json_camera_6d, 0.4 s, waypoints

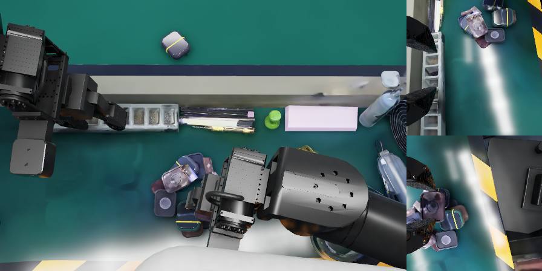R 17 132 778, -12 28 95, -97 -25 -5, 45. L -178 -16 776, 17 29 94, -98 -3 18, 56. Camera 864, 0 -30 -95
{"right": {"position": [0.017, 0.132, 0.778], "rotation": [-0.221, 0.929, -0.296, -0.968, -0.247, -0.050], "gripper": 0.045}, "left": {"position": [-0.178, -0.016, 0.776], "rotation": [-0.084, 0.956, -0.283, -0.982, -0.032, 0.184], "gripper": 0.056}}

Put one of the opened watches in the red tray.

{"right": {"position": [0.069, 0.156, 0.768], "rotation": [-0.289, 0.911, -0.293, -0.952, -0.306, -0.015], "gripper": 0.034}, "left": {"position": [-0.178, -0.015, 0.776], "rotation": [-0.085, 0.955, -0.285, -0.982, -0.032, 0.186], "gripper": 0.057}}
